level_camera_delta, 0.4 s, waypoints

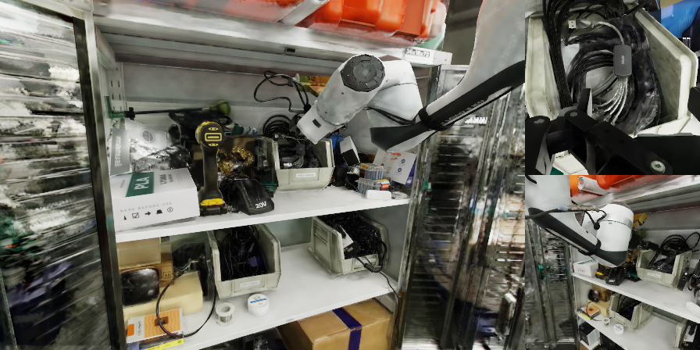R 146 44 787, -6 36 93, 100 4 5, 87. Camera 240, 1 21 98, 100 -2 0

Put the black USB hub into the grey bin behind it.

done
